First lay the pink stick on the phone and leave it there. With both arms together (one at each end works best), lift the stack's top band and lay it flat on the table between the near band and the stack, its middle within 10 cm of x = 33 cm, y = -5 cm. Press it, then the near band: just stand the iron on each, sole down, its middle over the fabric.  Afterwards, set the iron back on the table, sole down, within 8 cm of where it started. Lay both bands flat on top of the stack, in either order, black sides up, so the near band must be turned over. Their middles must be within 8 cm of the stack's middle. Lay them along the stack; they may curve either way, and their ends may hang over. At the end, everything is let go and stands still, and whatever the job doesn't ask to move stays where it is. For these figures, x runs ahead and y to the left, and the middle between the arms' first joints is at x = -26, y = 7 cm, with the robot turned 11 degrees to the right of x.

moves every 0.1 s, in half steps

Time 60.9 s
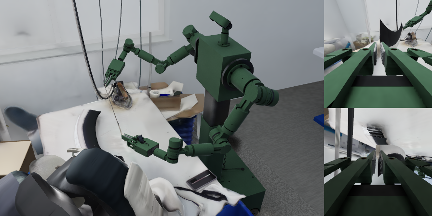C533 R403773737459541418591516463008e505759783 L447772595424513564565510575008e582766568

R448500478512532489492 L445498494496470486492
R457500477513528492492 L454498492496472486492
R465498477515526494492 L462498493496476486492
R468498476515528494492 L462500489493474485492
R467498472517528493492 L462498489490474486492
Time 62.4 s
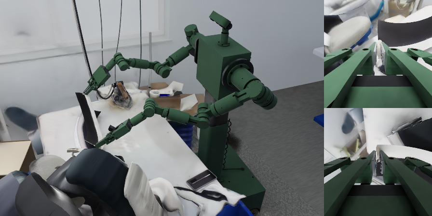C533 R373774711433574496551542425008e496740743 L414773576420560494511525596008e557742590

R471516460513506498492 L468514464492494493492
R477530469 L475530468e485478457
R489548483 L488548479e497502465
R497556497 L498558489
R499562502 L501564496
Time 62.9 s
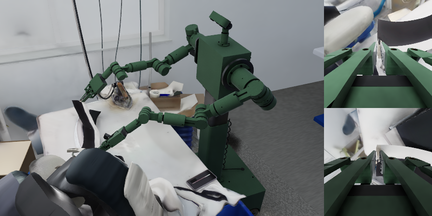C533 R369786706433574500550545426008e494733738 L409784570421561492510526596008e553738583

R501562504 L501564496
R501554504 L501554496
R501544503 L503544499
R502522501 L502524501
R502506501 L502508501
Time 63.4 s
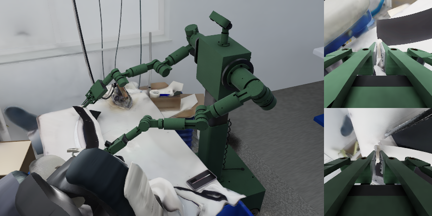C533 R369796706433574500549545426008e495736739 L410795570422562492511527596008e554739582

hold
hold
hold
hold
R500500500500500500540 L500500500500500500540
R500500500500500500540 L500500500500500500540
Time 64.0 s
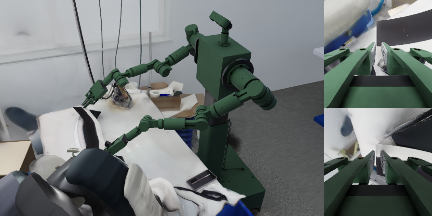C533 R369796706433574500550545426024e495736739 L410795570422562492510526596024e554739582

R500500500500500500535 L500500500500500500535
R498500499500500500515 L500500500500500500515
hold
hold
hold
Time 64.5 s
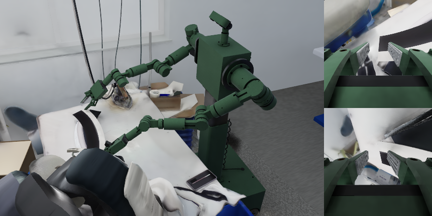C533 R369797706433574500550545426048e495736739 L410795570422562492511526596048e554739582

hold
R508478501 L510480501
R517456500 L519460500
R527450507 L531454509
R536446519 L542448514
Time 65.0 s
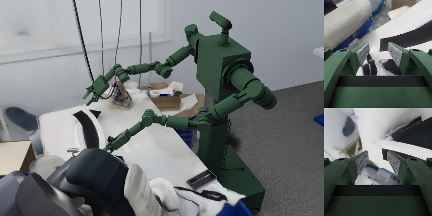C533 R374787708433574500550545426048e498741740 L415786571422562491510527596048e558745585

R548458538 L557458524
R560468553 L572466531
R565474563 L581472536e551558518
R566474565 L582474539e552554509
R554480553 L567482532
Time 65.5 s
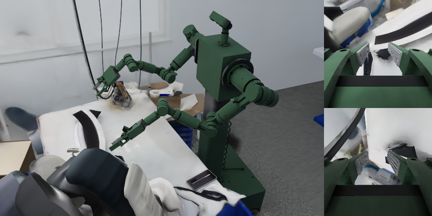C533 R390778723433574500550545426048e506754747 L435777579422562491510527596048e569758591

R541486542 L552486527
R520494522 L527492514
R503500503 L505500504e503506486
Le501504485
hold
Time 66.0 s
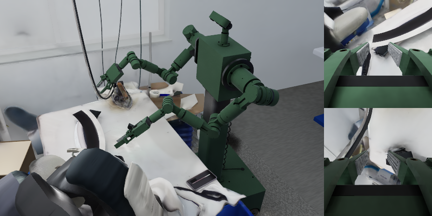C533 R394776727433574500550545426048e508757748 L440775582422562492510526596048e573761592

hold
hold
hold
hold
hold
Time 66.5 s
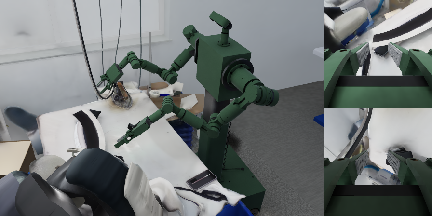C533 R394776727433574500550545426048e508757748 L440775582422562492511527596048e573761592

hold
hold
hold
hold
hold
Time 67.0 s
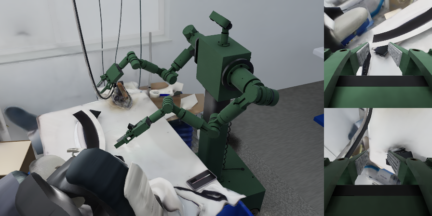C533 R394776727433574500550545426048e508757748 L440775582422562492511526596048e573761592

hold
hold
hold
hold
hold
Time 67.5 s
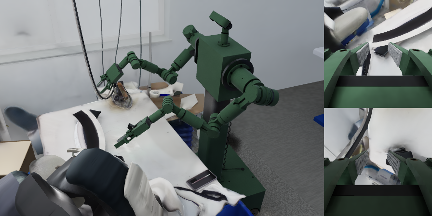C533 R394776727433574500550545426048e508757748 L440775582422562492511526596048e573761592

done
